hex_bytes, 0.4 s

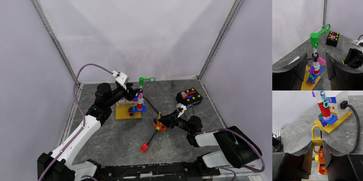R 153 743 402, -86 -3 51, 46 41 79, 24. L -15 513 475, 72 -3 69, 69 1 -72, 49. Camera 893, -1 76 66, 100 2 0

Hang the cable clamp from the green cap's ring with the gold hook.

A2B7B58F99518616FEFFF7F980580380780B8086C7
